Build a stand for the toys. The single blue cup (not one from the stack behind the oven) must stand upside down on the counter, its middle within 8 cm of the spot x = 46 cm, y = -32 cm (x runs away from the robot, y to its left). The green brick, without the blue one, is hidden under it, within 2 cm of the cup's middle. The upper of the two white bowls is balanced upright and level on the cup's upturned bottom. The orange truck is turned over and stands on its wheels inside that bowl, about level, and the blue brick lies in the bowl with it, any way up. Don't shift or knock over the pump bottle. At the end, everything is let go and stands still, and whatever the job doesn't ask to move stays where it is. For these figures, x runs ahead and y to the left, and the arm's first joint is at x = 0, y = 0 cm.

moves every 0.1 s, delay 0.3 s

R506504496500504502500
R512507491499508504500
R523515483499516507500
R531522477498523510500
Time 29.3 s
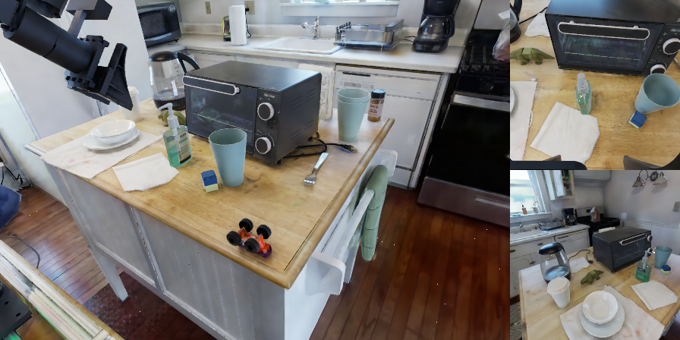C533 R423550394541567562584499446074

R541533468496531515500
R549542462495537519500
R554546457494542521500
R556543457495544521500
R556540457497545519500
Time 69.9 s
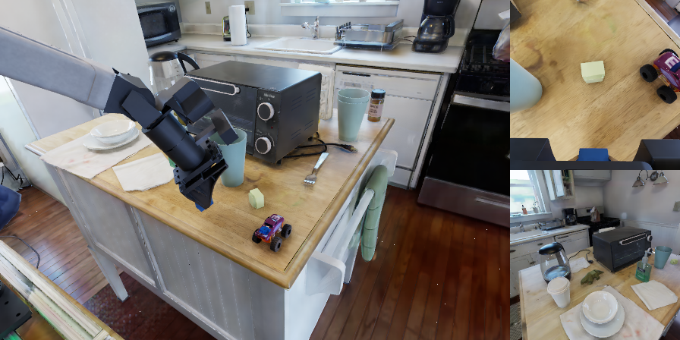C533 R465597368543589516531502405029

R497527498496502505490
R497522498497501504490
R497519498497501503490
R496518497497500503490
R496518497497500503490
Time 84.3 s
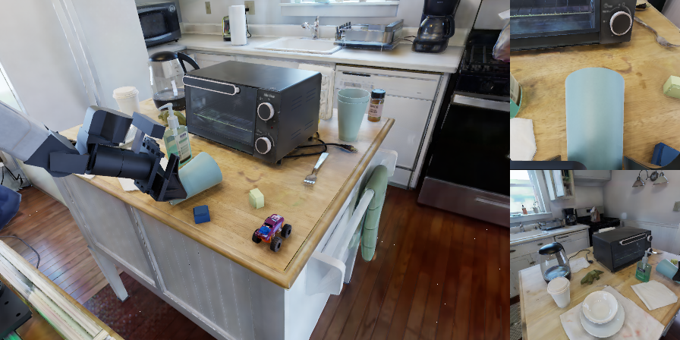C533 R446599385561554558569501427074

R500501497
hold
hold
hold
hold
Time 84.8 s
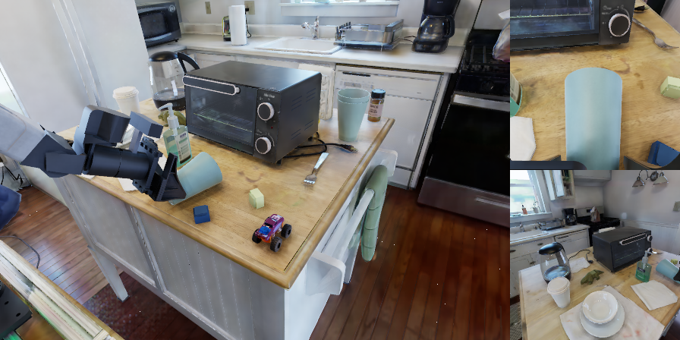C533 R445598384561554558569500427074

hold
R500500501500500500466
R500500501500500500466
R500500501500500500480
R500500501500500500482
R500500500500500500482
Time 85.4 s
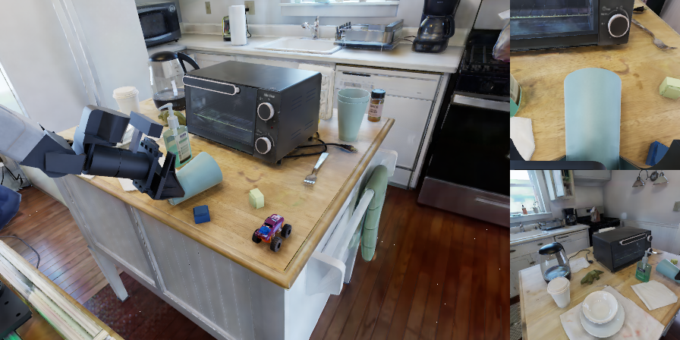C533 R446598384561554558569500427059

R500500500500500500482
R500492500
R500483500
R504471504502502502490
R510460509505503503490
R520457516510507508490
R526458521514511513490
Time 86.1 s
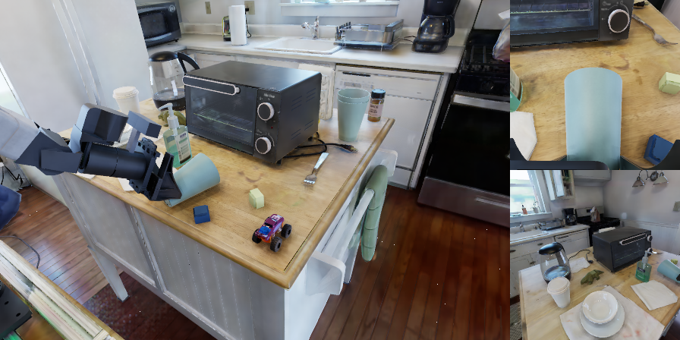C533 R444598382560557556569500427059

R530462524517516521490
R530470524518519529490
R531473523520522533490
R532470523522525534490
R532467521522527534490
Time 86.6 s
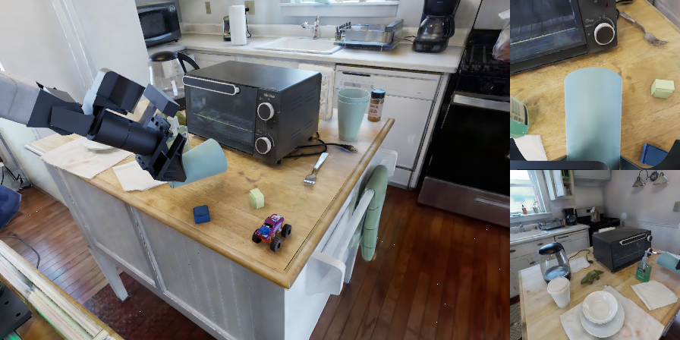C533 R450587385554565553558516420059

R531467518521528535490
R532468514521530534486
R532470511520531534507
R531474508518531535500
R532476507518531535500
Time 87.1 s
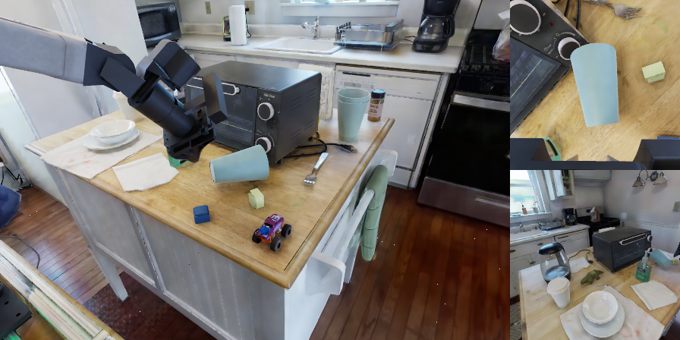C533 R461578388538578549513548413037

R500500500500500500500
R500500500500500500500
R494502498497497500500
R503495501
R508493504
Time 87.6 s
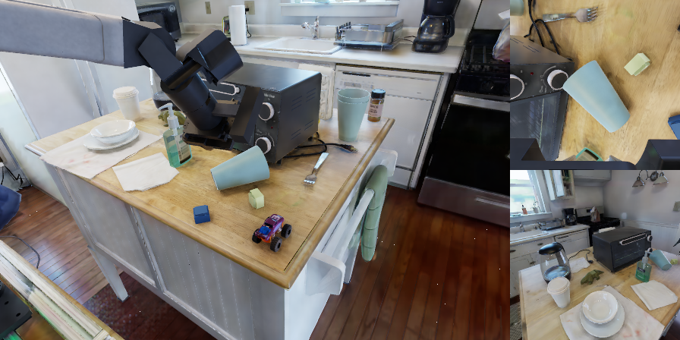C533 R469572386526582551470557423039

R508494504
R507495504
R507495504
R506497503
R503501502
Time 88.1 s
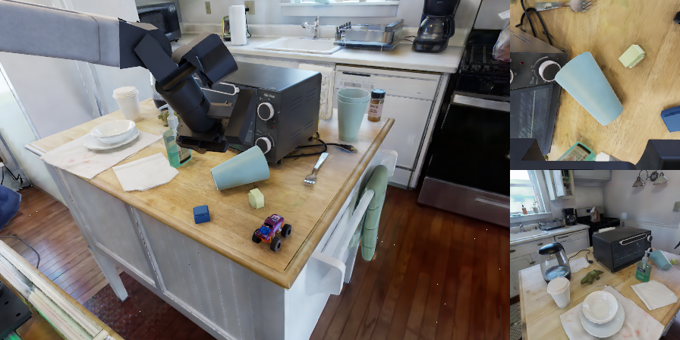C533 R467572386523584549471554421039

R502504501
R501504500
R501503500
hold
hold
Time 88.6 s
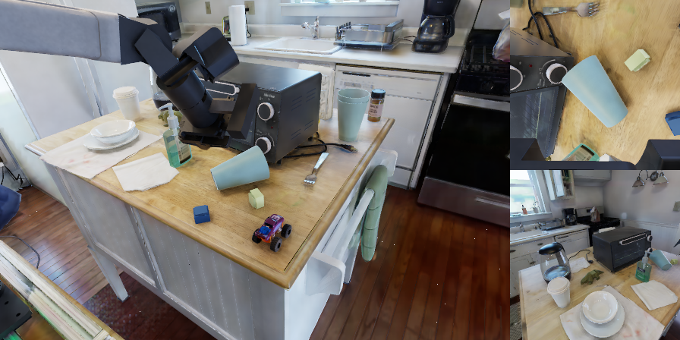C533 R468571387525583550472556422039

hold
R501500501498500497500
R501501501497498493500
R502504502493496487507
R498507502490494484507
R492511501484491479510
R492510499481490473506
R494507498479489468511
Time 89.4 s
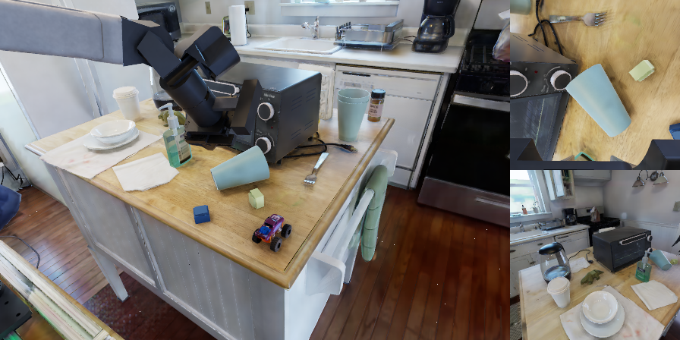C533 R471572388531582549477556420044

R495508495477489466507
R496510492475489466519
R496513489474490468514
R496512487476492471507
R496510486477493474500
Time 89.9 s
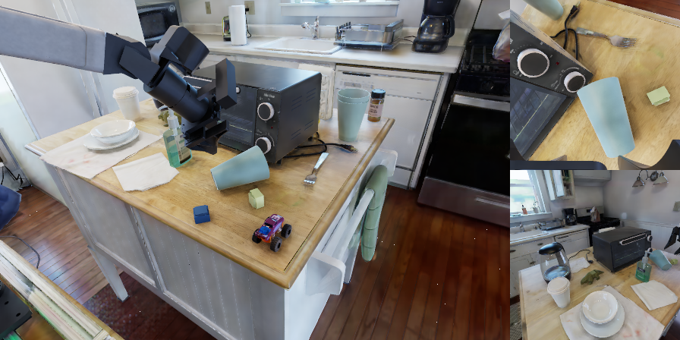C533 R470575395555573541510543410063

R496507486480494478500
R496505487483495481500
R495503487486496486500
R494502487489497489500
R494499488492499493500
